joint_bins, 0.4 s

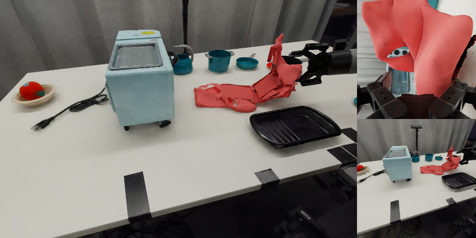R joints -236 -61 112 -102 -19 -46, 575 -190 131, 67 70 -25, -10 -24 -96, 85. Camera 150 406 405, 73 -28 -63, -38 -92 -3

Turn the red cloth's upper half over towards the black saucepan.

123 126 150 54 117 172 255
